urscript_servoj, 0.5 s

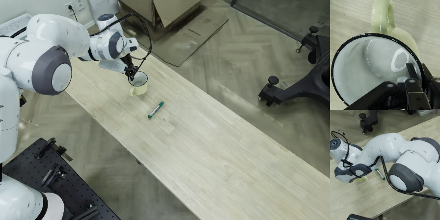R joints 18 44 2 -94 -18 136 18, 648 208 118, 5 -18 -98, -27 95 -18, 10. Camera 196 -411 1038, 39 34 -86, 65 -76 0
servoj([0.3214, 0.7720, 0.0402, -1.6320, -0.3221, 2.3725, 0.3151])
rq_move(228)

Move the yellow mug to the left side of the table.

servoj([0.3951, 0.8244, 0.0555, -1.5362, -0.3264, 2.3109, 0.3641])
rq_move(255)
